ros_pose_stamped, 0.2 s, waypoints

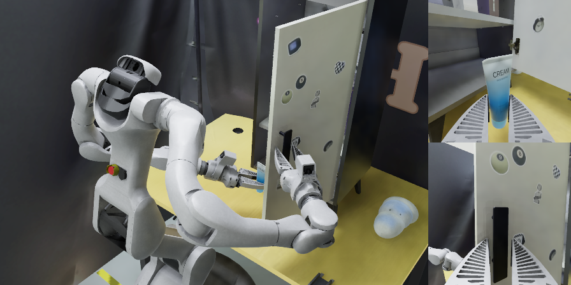R 248 -369 522, 65 76 0, 76 -65 0, 45. L 451 -166 166, 64 -69 -33, -74 -68 -1, 40. Camera -846 -997 1404, 63 53 -56, 64 -77 0
right_pose: {position: {x: 0.2480, y: -0.3693, z: 0.5224}, orientation: {x: -0.642, y: -0.295, z: -0.644, w: 0.294}}
right_gripper: {position: 0.0447}
left_pose: {position: {x: 0.4514, y: -0.1657, z: 0.1664}, orientation: {x: 0.745, y: -0.330, z: 0.533, w: 0.230}}
left_gripper: {position: 0.0404}

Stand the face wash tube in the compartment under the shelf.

right_pose: {position: {x: 0.2480, y: -0.3692, z: 0.5223}, orientation: {x: -0.642, y: -0.295, z: -0.644, w: 0.294}}
right_gripper: {position: 0.0462}
left_pose: {position: {x: 0.4973, y: -0.1589, z: 0.1917}, orientation: {x: 0.753, y: -0.304, z: 0.543, w: 0.212}}
left_gripper: {position: 0.0363}
